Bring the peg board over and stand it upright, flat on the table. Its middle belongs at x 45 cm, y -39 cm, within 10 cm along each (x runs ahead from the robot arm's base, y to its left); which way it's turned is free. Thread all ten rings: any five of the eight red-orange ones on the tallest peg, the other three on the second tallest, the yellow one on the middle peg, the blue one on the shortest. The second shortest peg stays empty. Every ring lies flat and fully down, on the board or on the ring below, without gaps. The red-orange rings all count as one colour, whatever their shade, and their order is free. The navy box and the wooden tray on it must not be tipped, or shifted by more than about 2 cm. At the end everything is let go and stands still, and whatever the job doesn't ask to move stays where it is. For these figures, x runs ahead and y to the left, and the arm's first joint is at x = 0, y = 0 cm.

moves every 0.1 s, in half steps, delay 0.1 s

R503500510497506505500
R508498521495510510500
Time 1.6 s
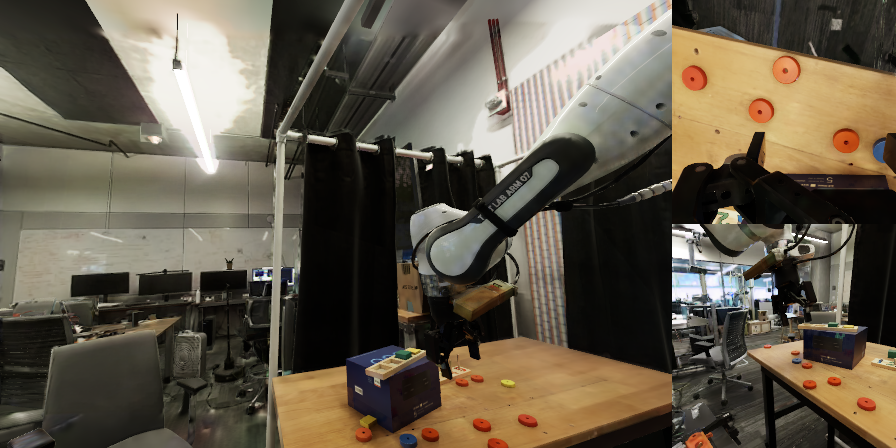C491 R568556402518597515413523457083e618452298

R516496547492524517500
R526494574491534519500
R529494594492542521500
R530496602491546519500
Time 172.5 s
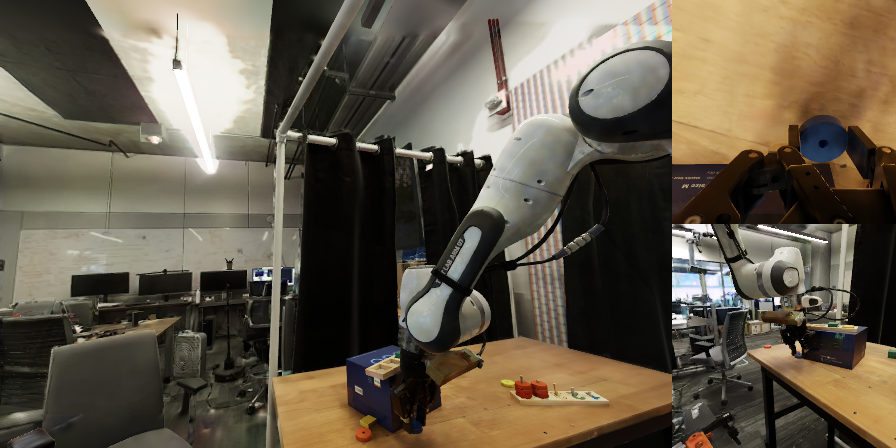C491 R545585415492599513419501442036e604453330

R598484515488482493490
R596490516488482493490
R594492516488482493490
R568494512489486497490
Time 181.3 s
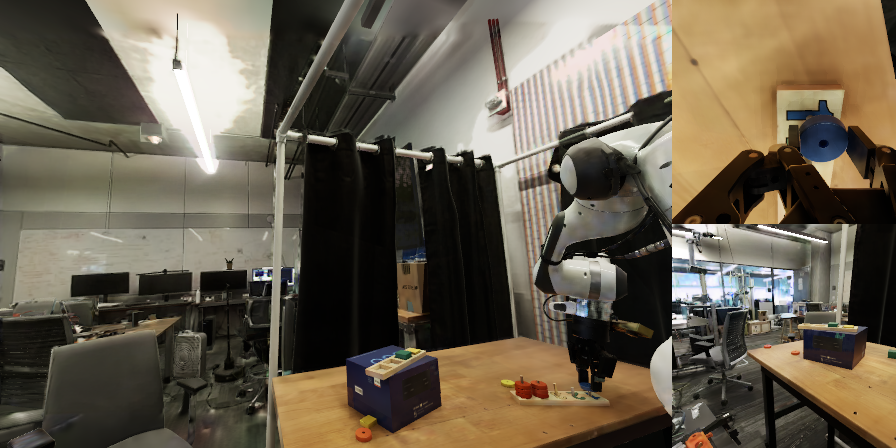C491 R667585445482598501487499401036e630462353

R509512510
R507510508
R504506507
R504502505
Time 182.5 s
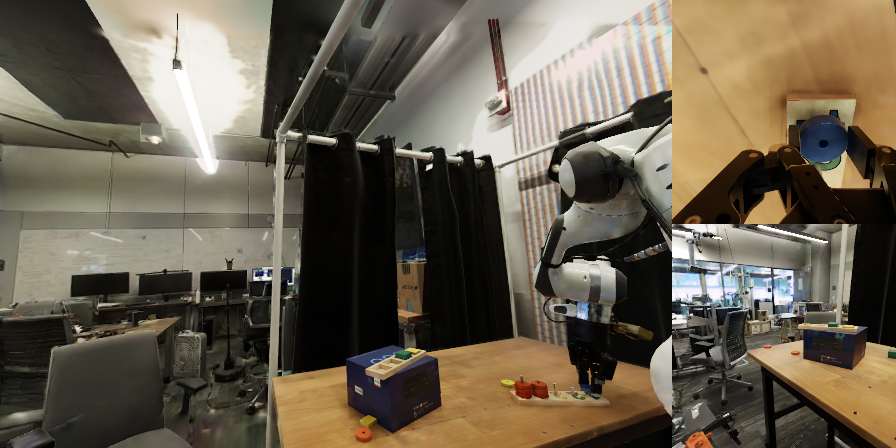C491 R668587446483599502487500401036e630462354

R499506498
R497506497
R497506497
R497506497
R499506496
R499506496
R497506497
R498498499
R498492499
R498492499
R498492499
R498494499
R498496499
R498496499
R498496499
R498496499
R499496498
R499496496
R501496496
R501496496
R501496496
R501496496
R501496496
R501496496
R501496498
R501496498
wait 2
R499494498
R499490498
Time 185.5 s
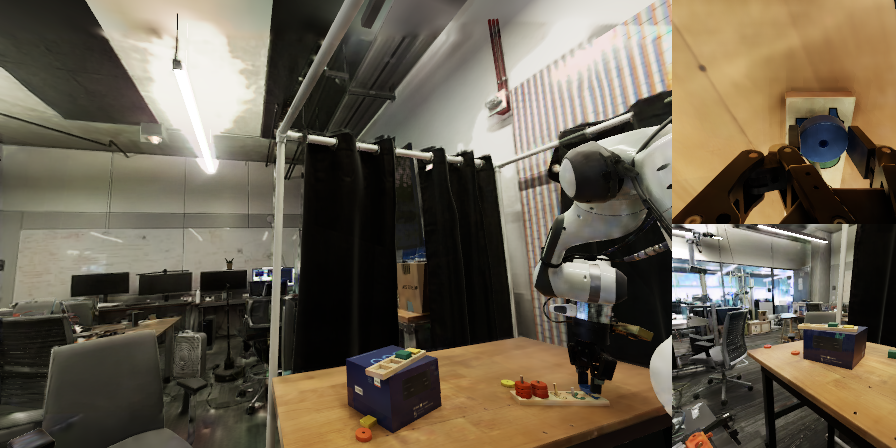C491 R668587446483598502488500401036e630462354

R501492498
R502496499
R502502499
R502508499
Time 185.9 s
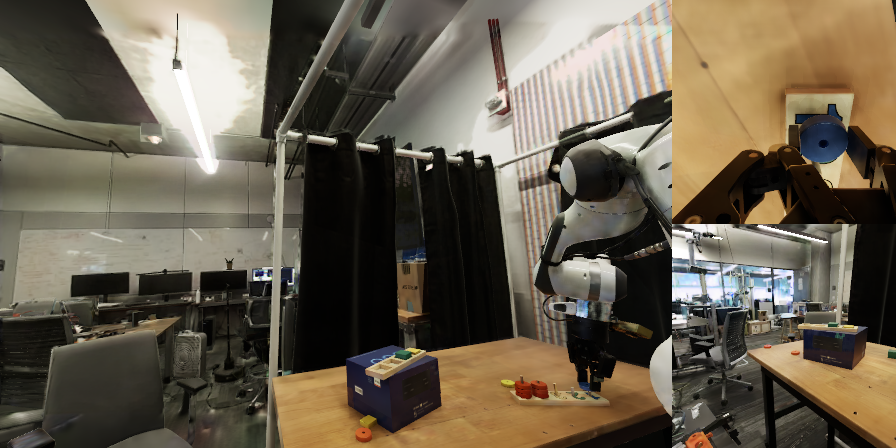C491 R668586446483598502488500401036e630462353

R501508498
R501508498
R501508498
R501508498
R501508498
R502508499
R502506499
R502504501
R503504503
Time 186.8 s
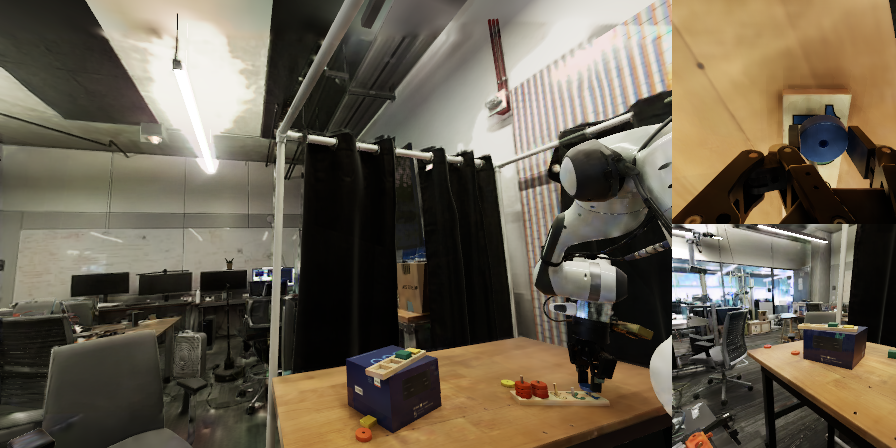C491 R668586446483598502487500401036e630462353

R503504503
R503504503
R503502503
R502502506
R502500506
R502500506
R502500506
R501500504
hold
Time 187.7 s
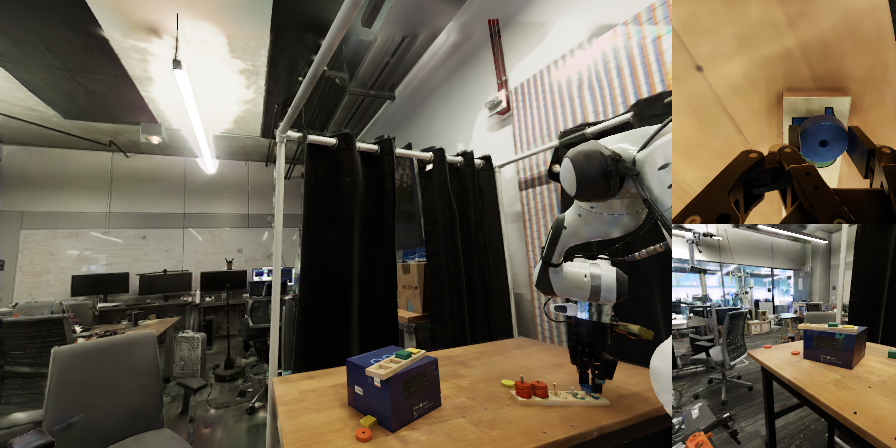C491 R668586446483599502487500401036e630462354

hold
R499502502
R499502502
R499502502
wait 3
R499504502
R498508501
R498508501
R500506500
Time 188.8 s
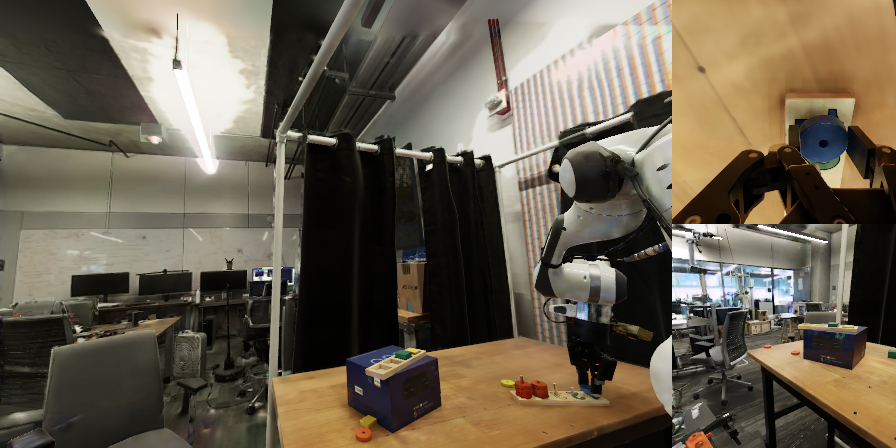C491 R668587446483599502487500401036e630462354

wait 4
R498502501
R500506500
R500508500
R500510500
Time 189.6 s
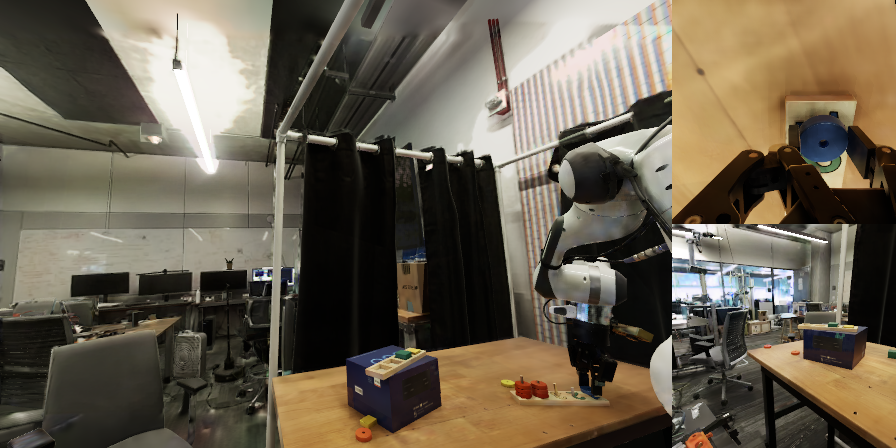C491 R668588446484599502487500401036e630463355

R498508501
R498506501
R498504501501500502518
R498502501501500502518
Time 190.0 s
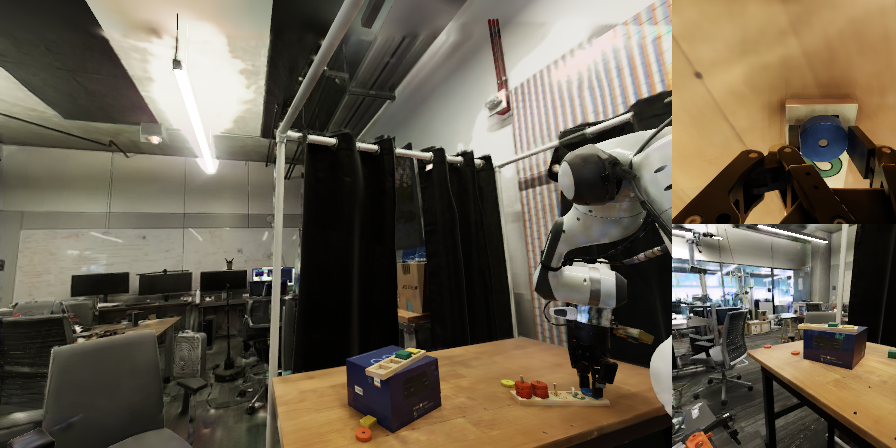C491 R668589446484599502487499401036e630463355

R498500501501500502518
R498500501501500502512
hold
hold
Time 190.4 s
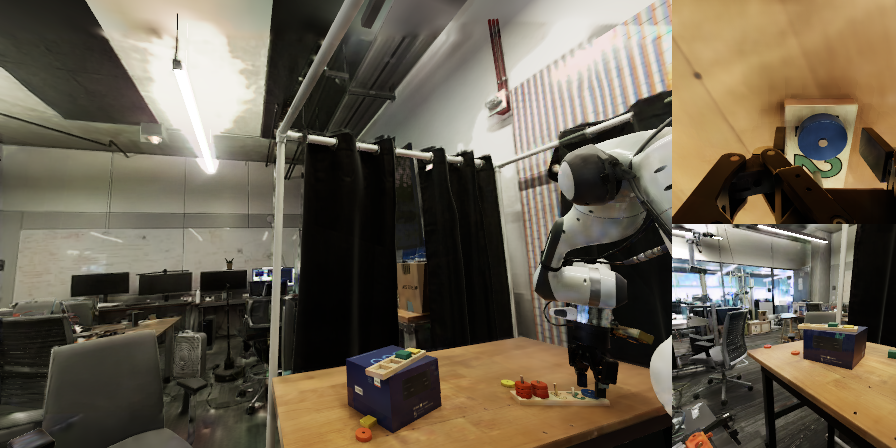C491 R668589446484599502487499401053e630463355

hold
hold
hold
hold
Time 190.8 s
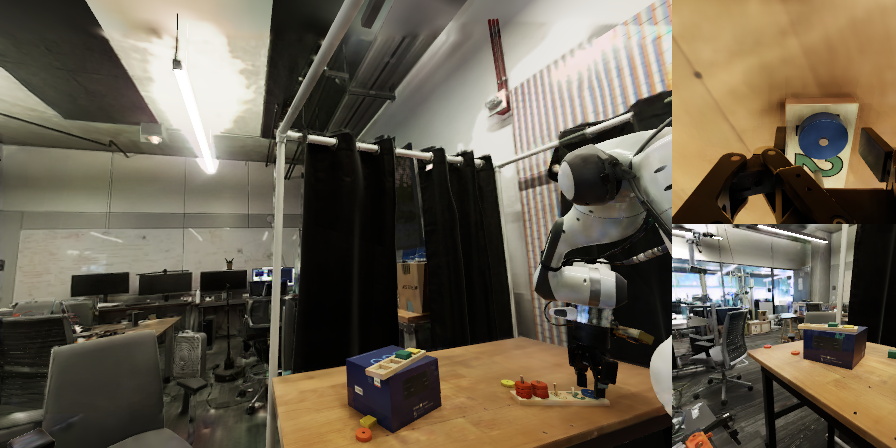C491 R668589446483599502487500401053e630463355

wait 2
R499486498
R499474498
R480454489500506500500
R462436476499514498500
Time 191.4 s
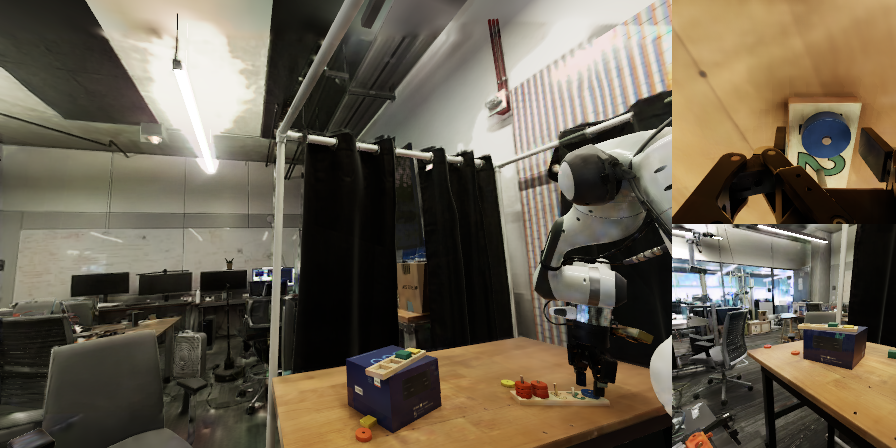C491 R668589447483599503487500401053e630463355

R436436458497524497500
R414442440496530493500
R404452428493532492500
R400462423495534489500
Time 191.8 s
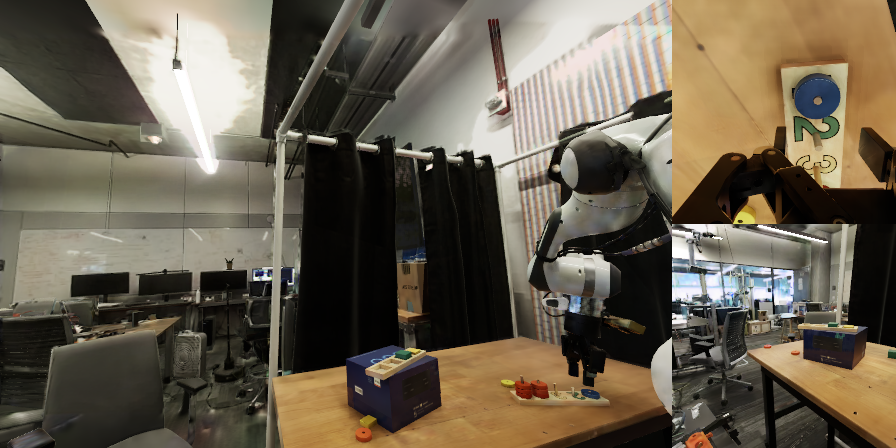C491 R660581445484599504476500403053e627459347

R405468424496536487500
R409472424496538487500
R434478438499530488500
R435478440499530488500
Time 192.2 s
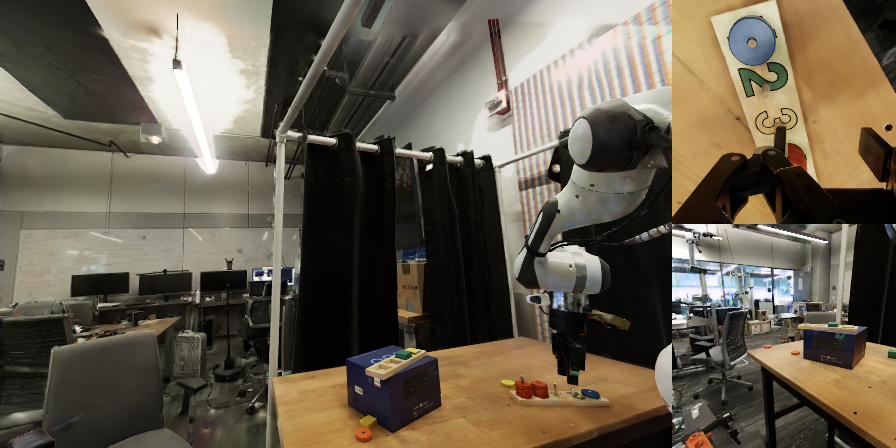C491 R648578438488599503463498407053e622454338

R433478440499532488500
R423478437499534488500
R439480447499526490500
R436478446499528490500
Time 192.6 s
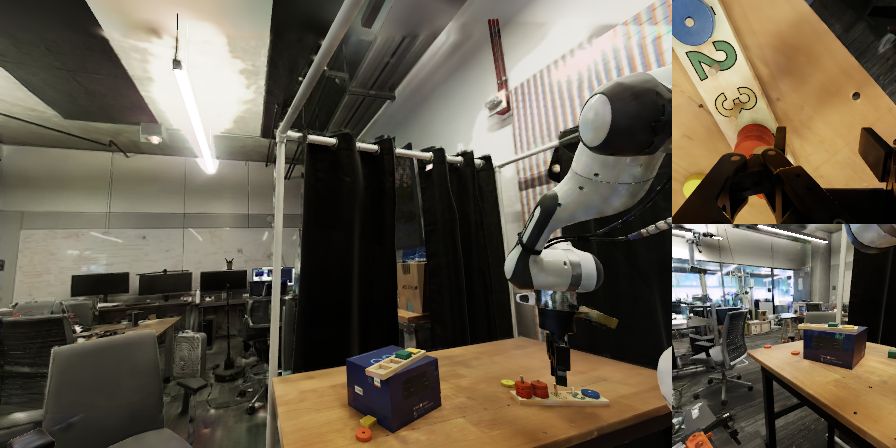C491 R637576432491600502450497413053e619452330

R435478442499532488500
R426478438498536486500
R441480446499528488500
R438478443499528490500
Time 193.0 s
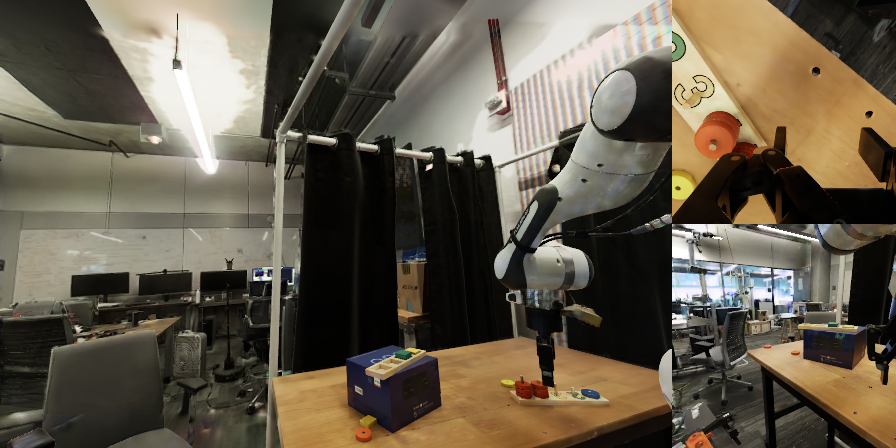C491 R627574427495600501439498421053e617451323

R437478441498530492500
R429476435497534490500
R444480443498526492500
R438482445498528492500
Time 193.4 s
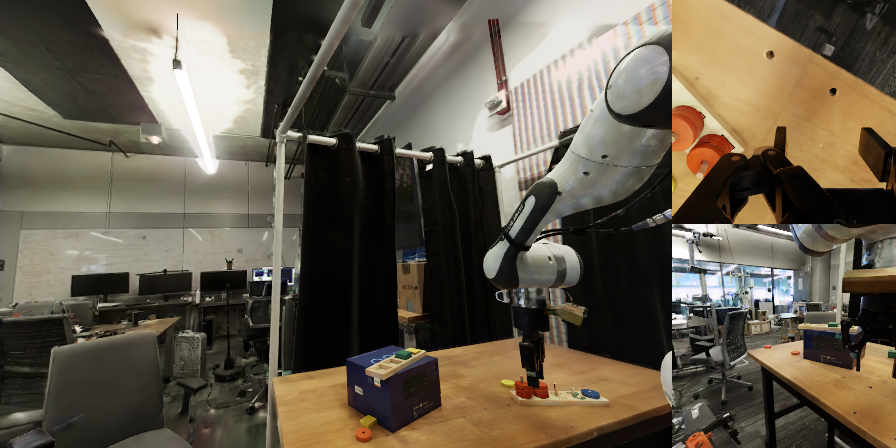C491 R615571422497600501428498431053e614450316

R434484446498532492500
R422484446496536495500
R436486452498528494500
R433488455499530496500
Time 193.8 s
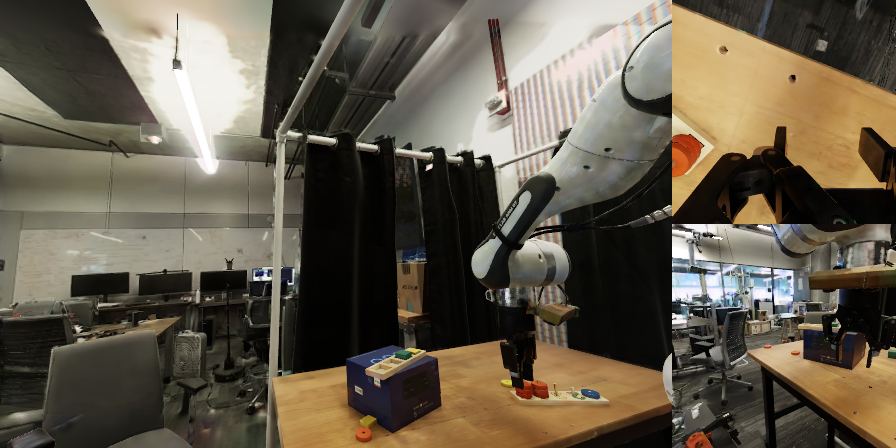C491 R605570417499600500419499441053e612450311

R428492459499534498500
R415494458499536498500
R431494462499530498500
R429494462499530498500
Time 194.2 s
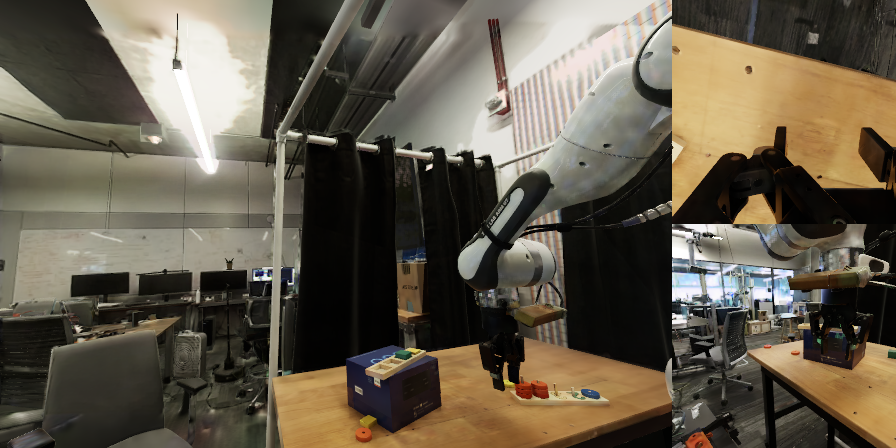C491 R595570415499600500413499451053e611451309

R427494463499534498500
R418494461499538498500
R434494467499530498500
R431492470499530498500
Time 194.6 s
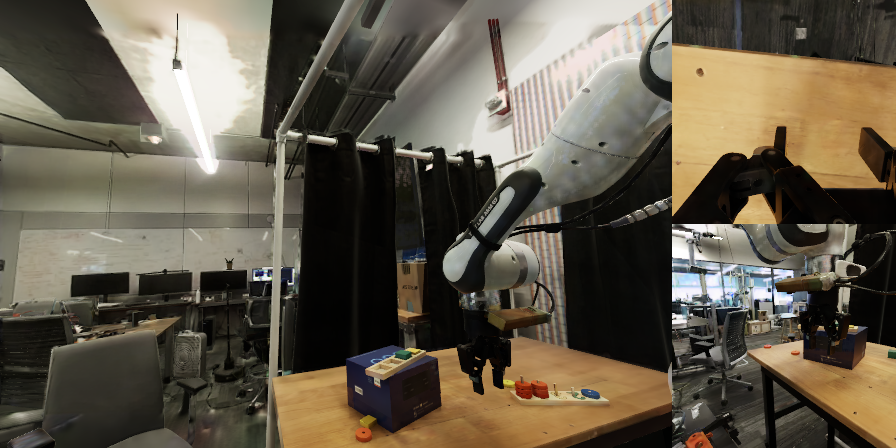C491 R581570411499600500406499465053e609451308

R428490473499534498500
R415490473499538498500
R429492477499530498500
R426494476499530498500
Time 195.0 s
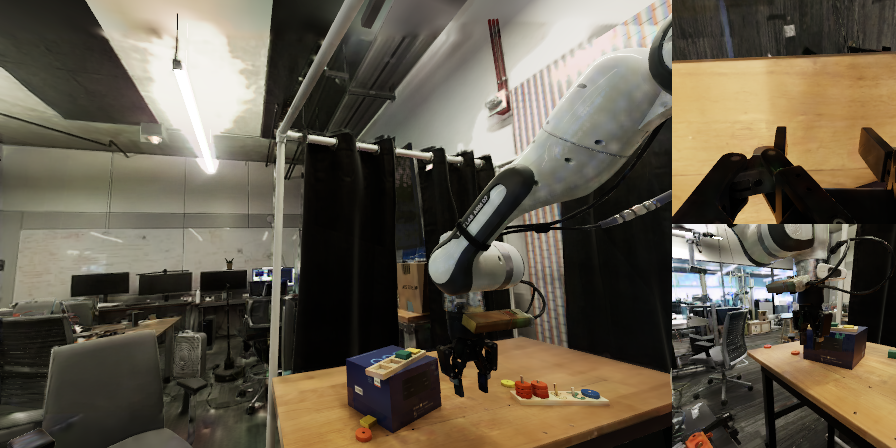C491 R570570408499600501402500479053e608451307

R422496477498532499500
R412498476498536499500
R427498479498530499500
R425500480499530498500
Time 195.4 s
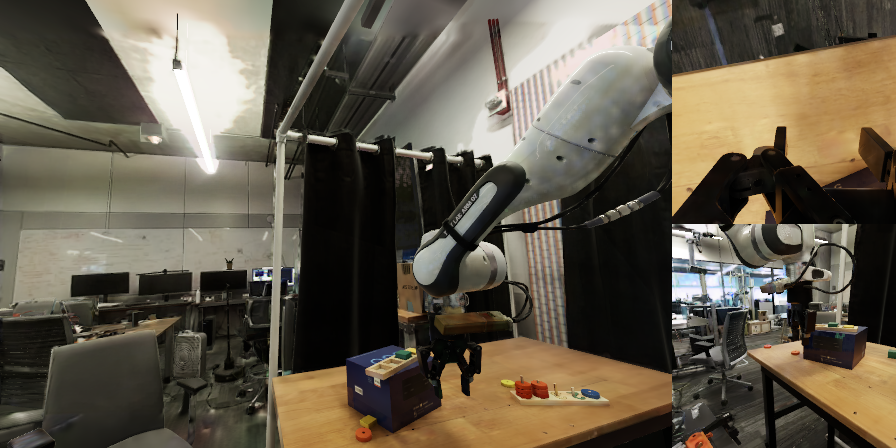C491 R559569406499600501400500492053e606451308

R422500481504534499500
R411500480506538498500
R433500484506528498500
R432500487510528497500
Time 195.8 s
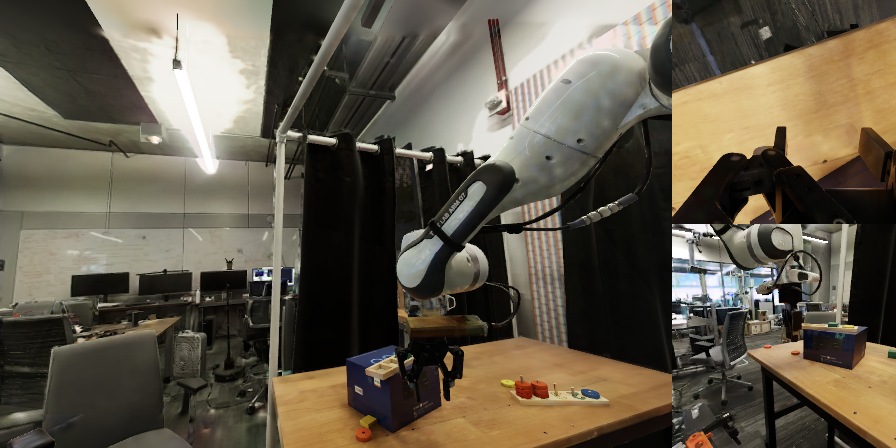C491 R547569403499600502400499506053e604451310

R428500490511530495500
R420500490515534494500
R409504495517538493500
R407510502517540493500
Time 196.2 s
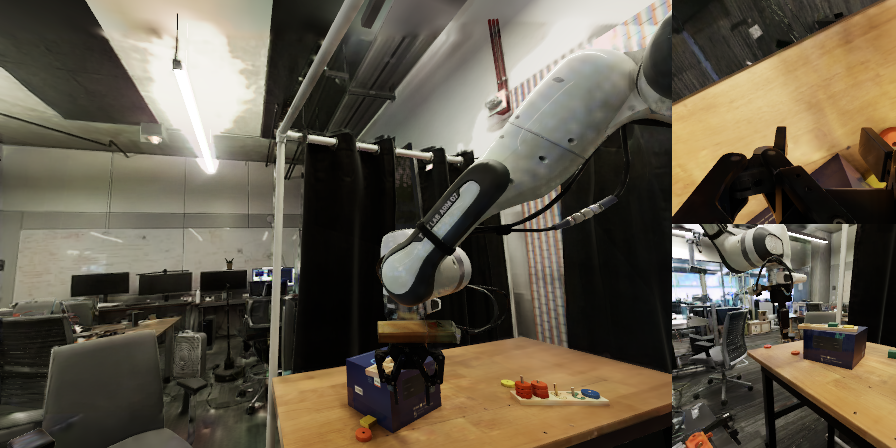C491 R537569401501600507402500518053e602451312

R419512509515536496500
R428524533515538496500
R437536556515540496500
R445540562513538496500
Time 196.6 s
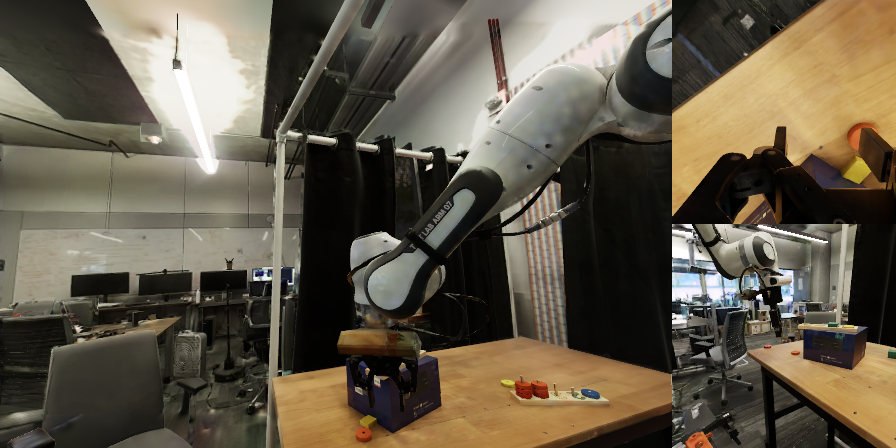C491 R524571402507598516407501536053e600453323

R451546562510534497500
R460542557507530496500
R469536551507528494500
R474530541506524492500
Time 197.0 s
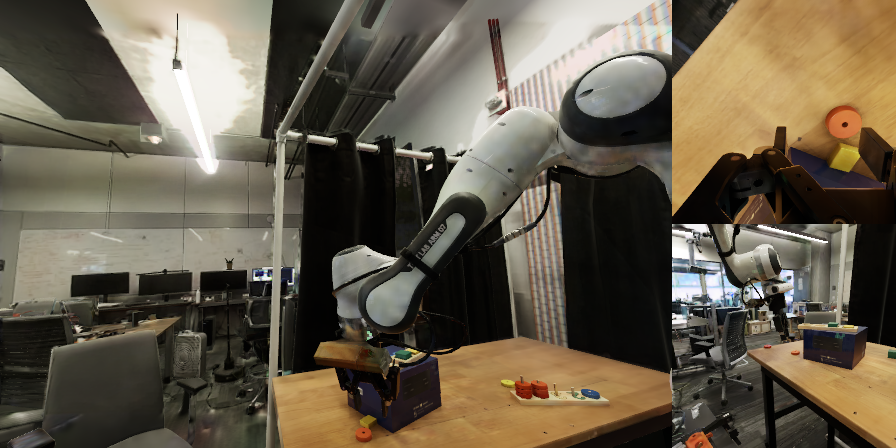C491 R518576409509598519412499548053e599455337

R480524533506520492500
R485518527506516492500
R490512524508514491500
R496510522508512491500
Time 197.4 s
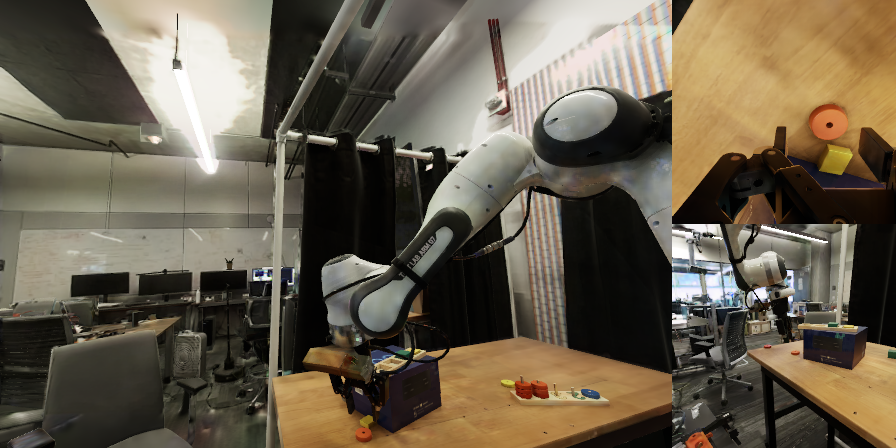C491 R514580414511598519416499555053e597460348

R498510521508512491500
R498510521508512491500
R498510521508512491500
R501508518508508491500
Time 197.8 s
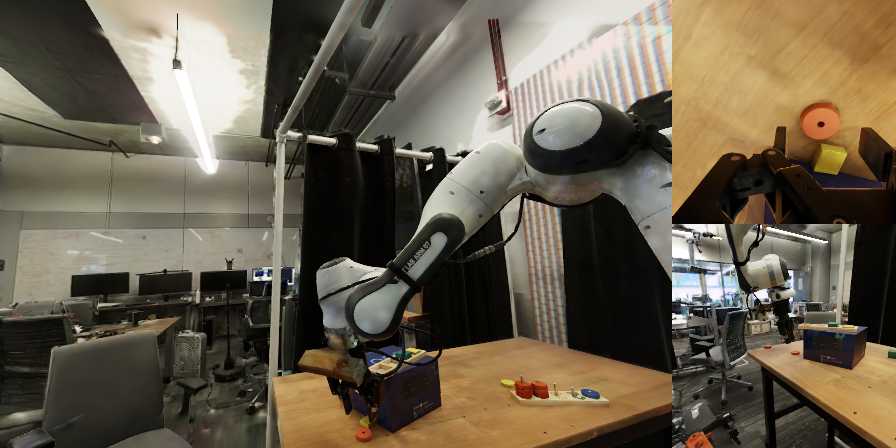C491 R513581416513597519419499558053e596462351

R504504513508506491500
R507502510506506492500
R509500508507506494500
R509500508508506493500
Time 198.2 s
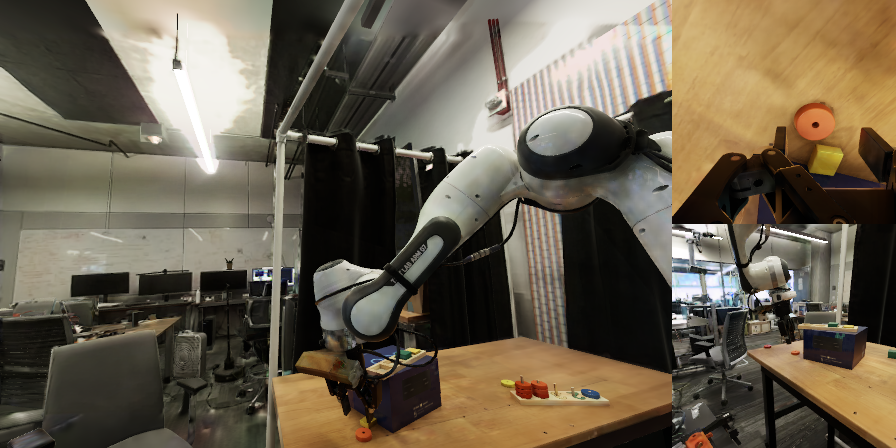C491 R512582417513597519419500559053e595463353

R510500505508504493500
R507500504507504494500
R504498501503502495500
R505496503
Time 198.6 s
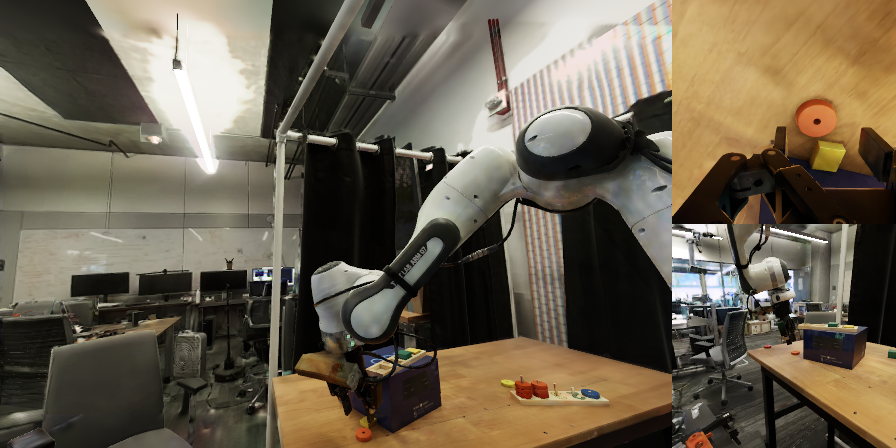C491 R513582417516596521420500560053e594463352

R503498503
hold
hold
hold
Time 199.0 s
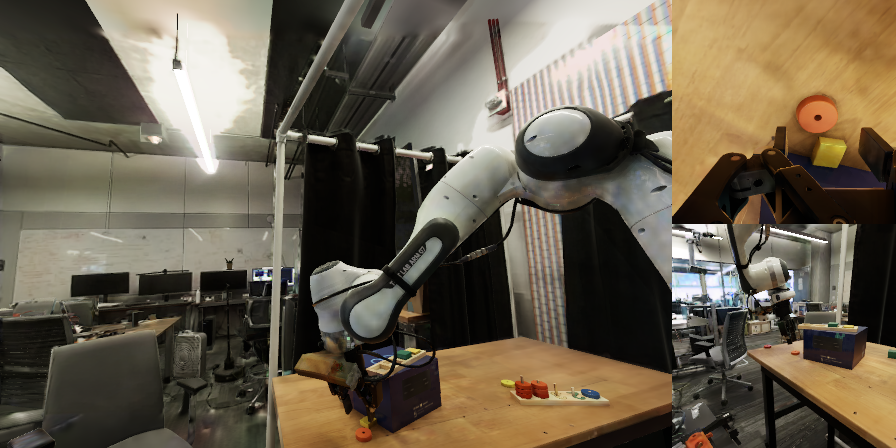C491 R513582418517596521420501561053e594463352

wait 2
R500508500
R500514500
R501528504
R502538506
R500540506
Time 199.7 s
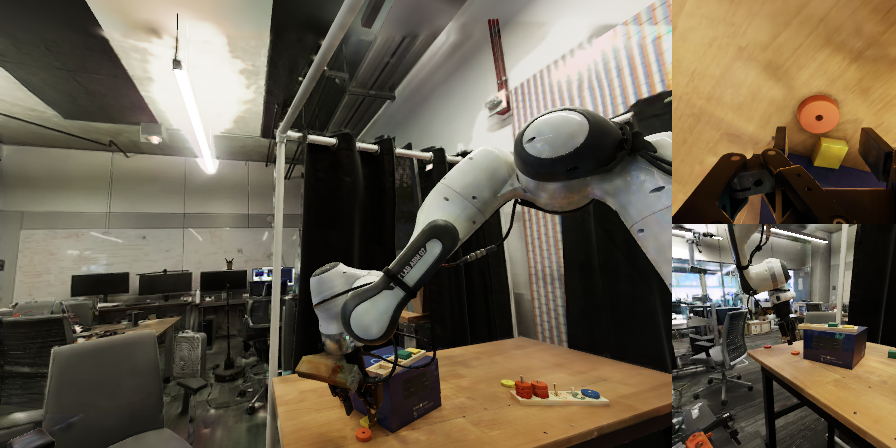C491 R514584418518596522420502560053e594464353

R497540505
R493534506
R492530507502500506500
R490526507502500506500
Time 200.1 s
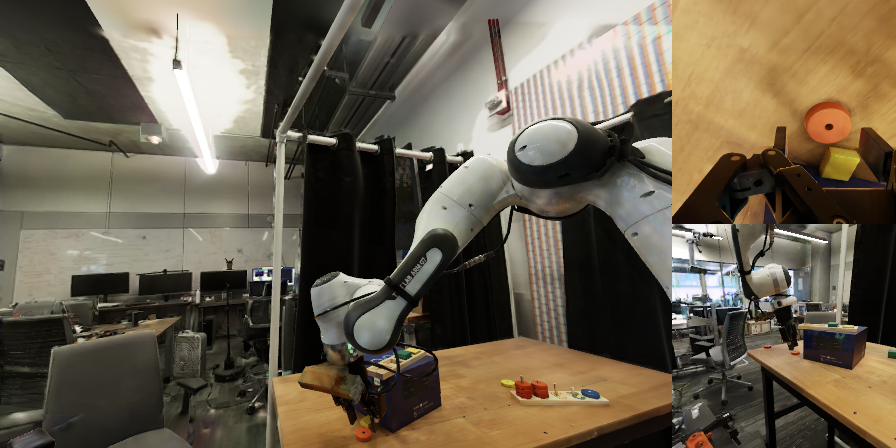C491 R516589419520596521420503560053e593465356

R490524507500500506500
R489522505500500506500
R489520505500500506500
R489516505500500508500
